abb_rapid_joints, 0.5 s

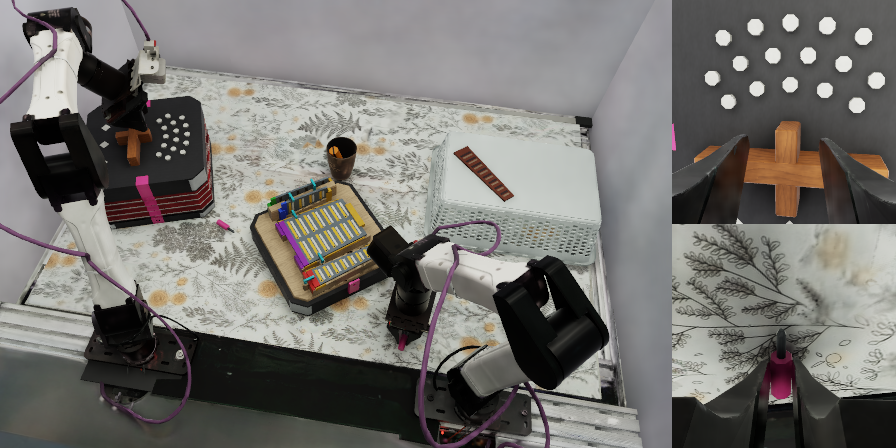R joints 46 75 35 -47 6 54, 111 -177 15, 10 -5 -99, -15 -99 4, 11. L joints 23 117 123 -91 37 94, 400 397 204, 30 -54 -79, -93 -34 -13, 40. Camera -328 -114 988, 56 9 -82, 17 -98 1
T_ROB_R: MoveAbsJ [45.6,75.2,35.0,-47.5,6.1,54.2], vmax, fine, tool0;
T_ROB_R: g_MoveTo 11.3;
T_ROB_L: MoveAbsJ [22.6,117.4,123.3,-91.0,37.1,93.5], vmax, fine, tool0;
T_ROB_L: g_MoveTo 40.5;

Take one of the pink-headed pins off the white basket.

T_ROB_R: MoveAbsJ [45.7,74.8,35.9,-48.6,6.3,54.3], vmax, fine, tool0;
T_ROB_R: g_MoveTo 28.8;
T_ROB_L: g_MoveTo 41.6;
